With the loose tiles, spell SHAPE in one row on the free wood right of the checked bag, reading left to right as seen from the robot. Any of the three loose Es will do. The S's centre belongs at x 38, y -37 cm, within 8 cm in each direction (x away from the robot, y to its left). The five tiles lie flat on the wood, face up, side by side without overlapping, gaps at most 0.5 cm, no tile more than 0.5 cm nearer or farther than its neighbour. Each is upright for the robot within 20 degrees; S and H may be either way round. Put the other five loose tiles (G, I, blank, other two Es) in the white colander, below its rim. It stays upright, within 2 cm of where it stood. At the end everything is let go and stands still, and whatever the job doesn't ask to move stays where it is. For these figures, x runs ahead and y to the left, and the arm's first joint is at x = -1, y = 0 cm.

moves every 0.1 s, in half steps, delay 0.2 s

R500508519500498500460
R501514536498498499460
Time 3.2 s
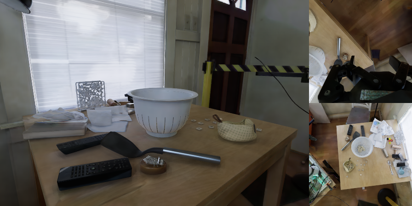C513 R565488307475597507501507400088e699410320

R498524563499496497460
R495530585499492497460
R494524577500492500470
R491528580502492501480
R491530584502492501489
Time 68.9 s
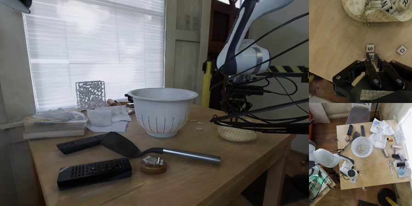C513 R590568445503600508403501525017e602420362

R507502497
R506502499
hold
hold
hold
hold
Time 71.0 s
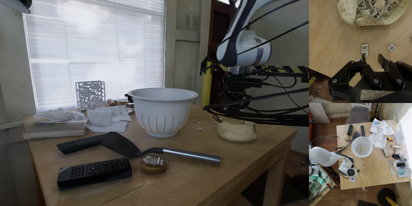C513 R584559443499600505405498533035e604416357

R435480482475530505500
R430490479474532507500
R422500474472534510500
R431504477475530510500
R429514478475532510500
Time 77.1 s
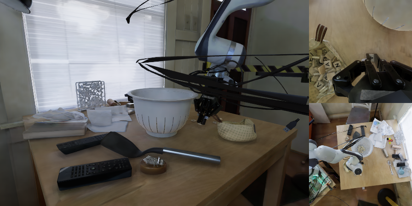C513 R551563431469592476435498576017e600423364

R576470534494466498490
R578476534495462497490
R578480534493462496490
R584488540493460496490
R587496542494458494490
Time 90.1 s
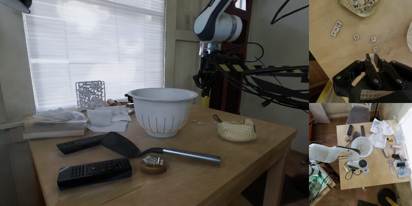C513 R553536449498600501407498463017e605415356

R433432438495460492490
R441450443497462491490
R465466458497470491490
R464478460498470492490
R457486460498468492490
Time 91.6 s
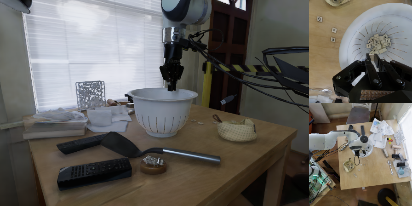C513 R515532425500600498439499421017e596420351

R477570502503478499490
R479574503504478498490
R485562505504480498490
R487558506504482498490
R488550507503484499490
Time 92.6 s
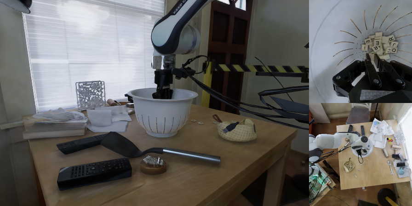C513 R508555422500600499451500413017e588432355

R498514503500492500490
R498514503500494500490
R498516503
R498518503
R499514502
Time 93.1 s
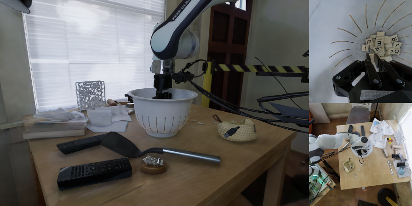C513 R507558423500600500452500412017e586434355

R499508502
hold
hold
hold
hold
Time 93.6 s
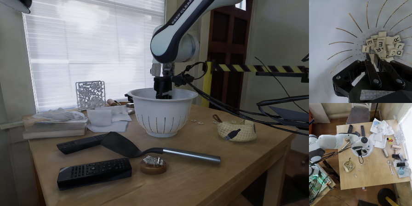C513 R507560423500600500453500412017e586435356

hold
hold
hold
hold
hold
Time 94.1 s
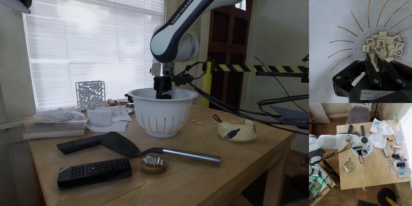C513 R507560423500600500455500411017e586435356

R500500500500500500518
R500500500500500500518
R500488500500500500518
R500476500500500500510
R511444502500494500500
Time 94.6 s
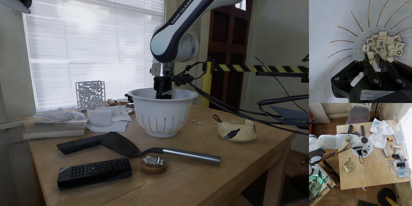C513 R507560423500600500455500411034e586434356

R523414501499486497500
R546378503499478497500
R567356500499470494500
R593346500500462493500
R585386493498470492500
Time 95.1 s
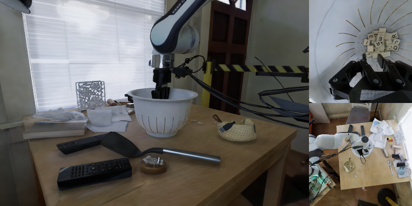C513 R507547426497600501463500407035e590429355

R595392492498468492500
R608406498498460492500
R624408506498452492500
R632428513498452492500
R633446514500452493500
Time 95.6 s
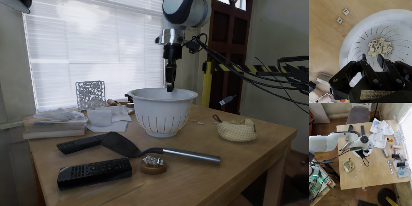C513 R518527429497600500486500401035e601417354

R614468507500460493500
R606496506500462493500
R602518508500460493500
R587524508502464494500
R577542514503466495500
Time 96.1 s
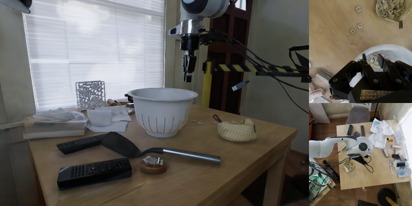C513 R536522435499600499512499401035e610410354

R570556514504468498500
R562564514504468498500
R552578512504472498500
R538586510503474499500
R530594509503474499500
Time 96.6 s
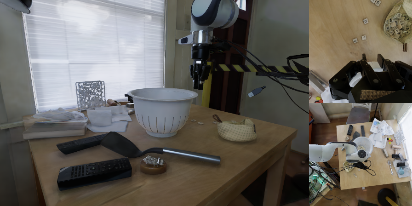C513 R547532439500600499532499405035e611411357

R519574503500482500500
R513574501500484500500
R508576503500486500500
R505578503502486501500
R505566503501488503500
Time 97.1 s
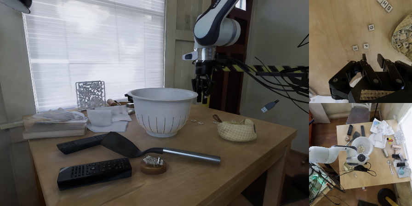C513 R551548441501600500544499410035e608416362

R503560502501490503500e492526528
R501548503499492502500
R498540503500494500500
R497534505
R497528505502494501500
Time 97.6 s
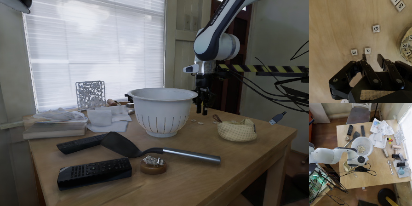C513 R552560441500600499549499413035e605421366

R497524505
R498518503
R498516503
R499518502
R497518501
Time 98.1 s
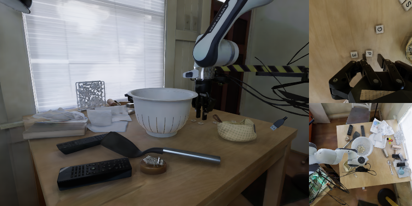C513 R552564442500600499551499414035e604423369

R497514501
R497508501
R497504501
hold
hold
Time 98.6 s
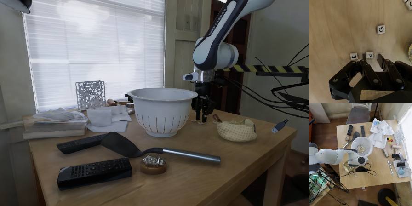C513 R552567442501600499551499414035e603425369

hold
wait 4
R500508500
R499516502
R499518502
R500518500
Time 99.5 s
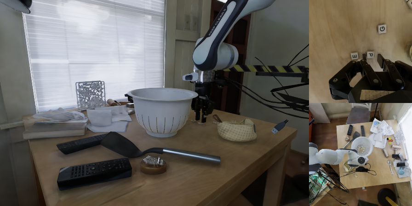C513 R551567442500600500551500414035e603425370

R499512502
R499508502
hold
hold
hold
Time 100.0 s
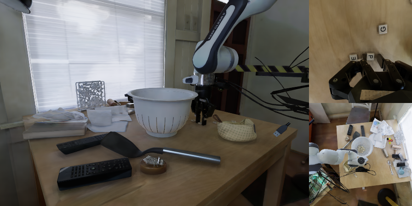C513 R552570442500600500551500414035e602426370

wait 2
R500500500
R500498500500500500465
R500498500500500500465
R501498498500500500468
R502496497498500499478
R503486495498500499483
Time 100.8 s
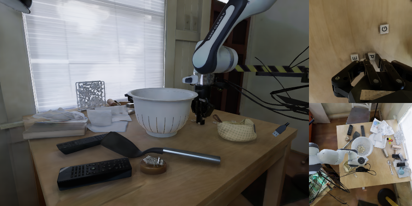C513 R551569442500600500551500414017e602427371

R503478495498500499483
R503464495498500499483
R506450494
R512444493499512497490
R518442490498522496490
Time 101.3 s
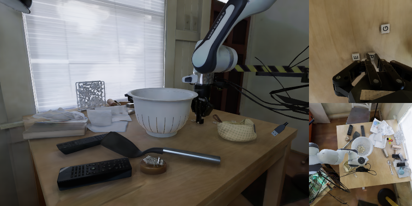C513 R550568443499600501551501414017e603426370

R528446490496538495490
R532452487496548495490
R537458486496554495490
R540462485496558495490
R543466485496560495490
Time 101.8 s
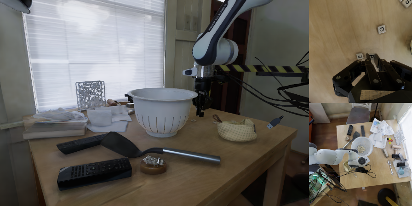C513 R552561446498600502533502406017e604423368

R546468487495560497490
R548472488495560497490
R550474489495560497490
R551476490495560497490
R551478490495560497490
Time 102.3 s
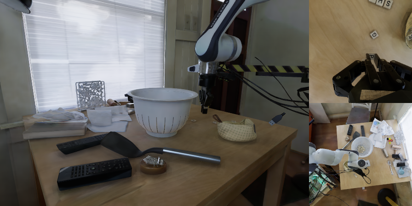C513 R558558449498600502498502400017e605421367

R551480490495560497490
R551480490495560497490
R551482490495560497490
R551484490495560497490
R551486490494560498490
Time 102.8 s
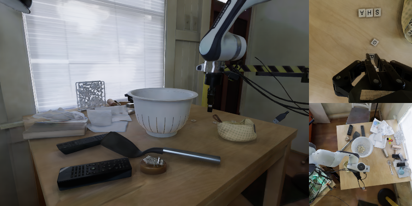C513 R565557453499600502463502407017e605421367

R550488492494560498490
R550488492494560498490
R549490494495560497490
R548494492495560497490
R548496492495560497490e508492495
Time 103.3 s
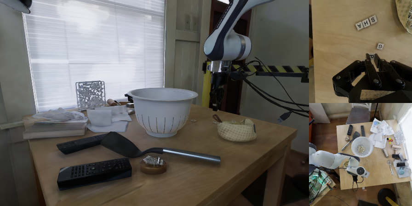C513 R574557456499600502433501426017e606420367

R546500494495560497490e507494497
R546502494494560498490
R545504496494560498490
R546506499494560498490
R543508496495560497490
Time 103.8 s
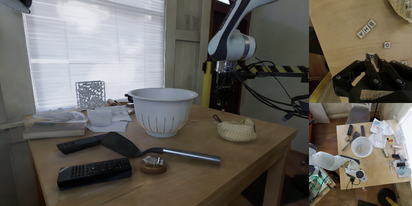C513 R581558458499600502411500454017e606420368

R541510495495560497490
R539512492495560497490
R535512489495562497490
R532514487495562497490
R529514485497560498490
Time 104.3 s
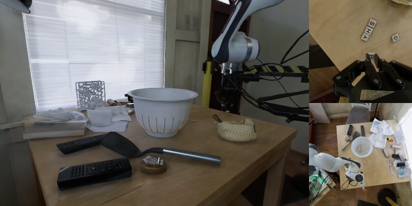C513 R588560461499600502401499489017e606422369

R524516482497552498490
R520514480497544498490
R517512480497534498490
R515510481498524496490
R513510480498516496490
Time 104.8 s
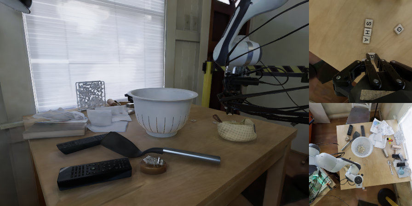C513 R591564460498600500402498518017e604424370

R511512479499510497490
R510510480499508497490
R508504484500506496490
R506500487
R503498488
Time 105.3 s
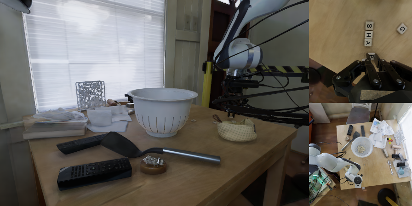C513 R592566459499600499403499522017e603425370

R505496489
R506496490
R506496490
R505494492
R503494495
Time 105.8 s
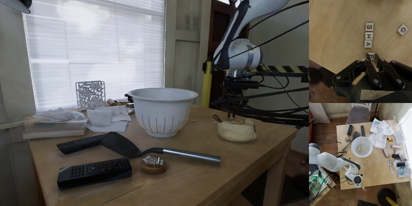C513 R592567458500600500403500524017e603425370

R502494497
R501494498
R501494498
R501496498
R501496498
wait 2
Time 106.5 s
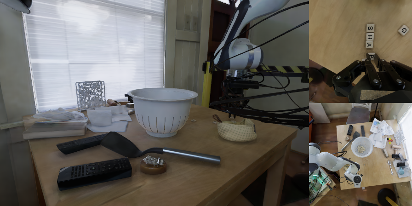C513 R593566457501600500403501525017e602425369

hold
hold
hold
hold
R500508500
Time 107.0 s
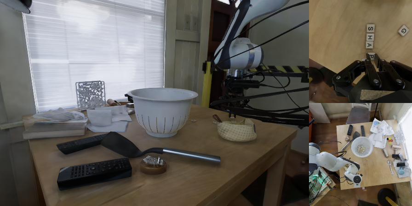C513 R593566457501600500403501524017e603424369

R501514498
R501516498
R499516497
R499518497
R499516497
R499514497
R501512498
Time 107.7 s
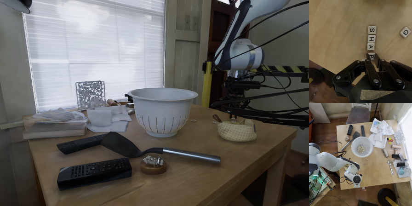C513 R594567456501600499403501525017e603424369

R499510497
R498510499
R497508501
R496506502
R496506502
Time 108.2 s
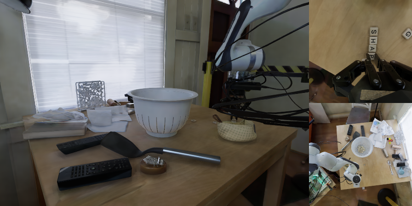C513 R594568455501600499403502525017e603425369

R496506502
R496506502
R496506502
R499504502
R499504502
R501504503
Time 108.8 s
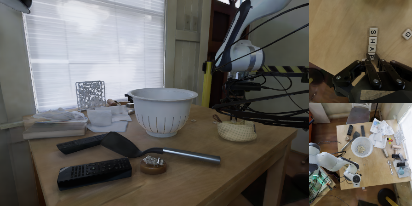C513 R594568455501600500403501525017e603425369

R501504503
R499504502
hold
hold
hold
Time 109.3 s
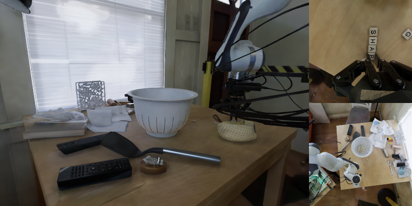C513 R594569455500600500403500524017e603425369

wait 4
R498498503
hold
hold
R502500501
hold
hold
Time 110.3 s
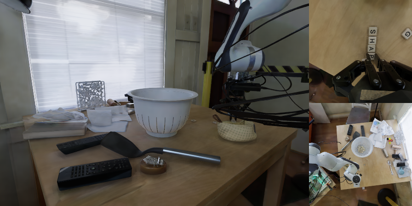C513 R594569455501600500403500524017e602425369

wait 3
R501498498499500502523
R501496498499500502523
R501488498499500502523
R501478498499500502514
R499464497499500502505
R497450493
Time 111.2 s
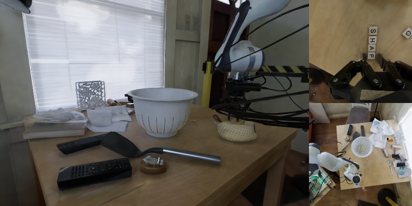C513 R594569456501600501403500525040e602425369

R474446485494506501500
R453446481492514502500
R429456478489526502495
R414468478487534501495
R429480481489528498500
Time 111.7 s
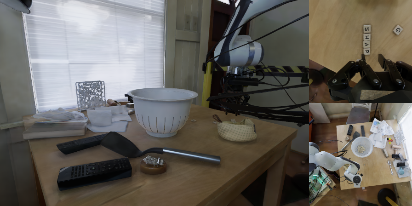C513 R589562457498600500405498531039e602423367

R430488483489530498500
R428496487489534498500
R428502490489536498500
R418508490488538500500
R411512490489540502500
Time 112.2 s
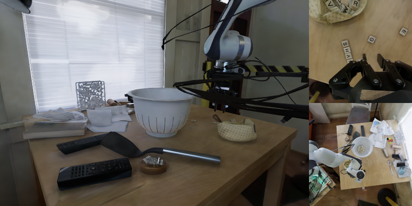C513 R574559454495600495413498549034e600424364

R414514490489536502500
R416516491489536502500
R421518490489534502500
R429518492491532503500
R448514493492524502500
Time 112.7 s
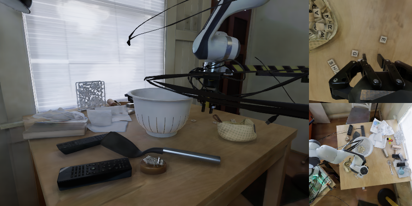C513 R558560453491599492426498567034e595429364

R458514492493520500500
R463514491493518500500
R465512492494516501500
R469512489494514501500
R473510490494514501500
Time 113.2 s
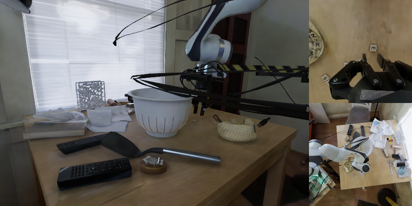C513 R550562453488599491434499575034e593433365

R479508491494512501500
R484512492496508500500
R488516490496506500500
R490520489496504500500
R492516490
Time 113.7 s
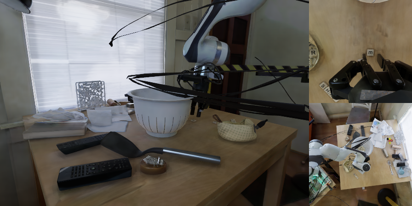C513 R547564453486599491437499578034e591434365

R493510493
R493506496
R493502496
R495502497
R497500498
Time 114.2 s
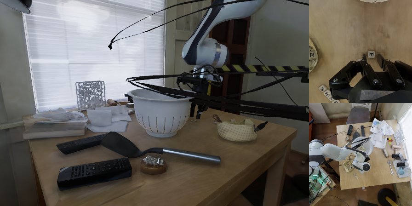C513 R547566452487599490438499578034e591436366

hold
hold
hold
hold
hold
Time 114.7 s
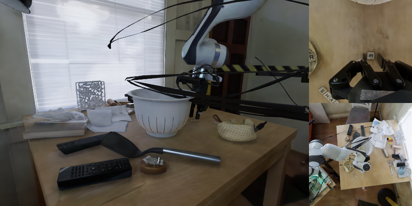C513 R546566452486598489439500579034e591436366

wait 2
R499508502
R497516505501502498500
R498520503
R498520503
R501514503
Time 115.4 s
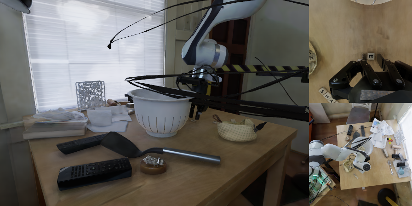C513 R546567451486598489439501579034e591436366

R501508503
R500504504
R498502506
R497502505
R497500505
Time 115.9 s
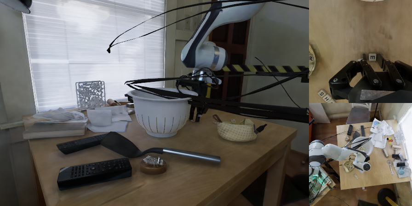C513 R546569451487598488439501579034e590438367

R497500505
R498500506
R500500504502502501465
R500500504502502501465
R500500504502500501469
R499500502502500501479
R502492501502500501483
R503484499500500500483
